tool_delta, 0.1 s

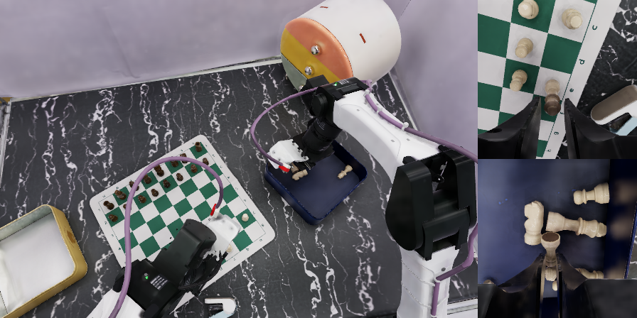R 171 725 308, -27 94 -21, -57 2 82, 12. L -82 707 53, 28 91 30, 77 -2 -63, 24. Camera 754, 0 92 40, 100 0 0

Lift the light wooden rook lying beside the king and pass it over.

R506497462498499498488 L524501458500501500502
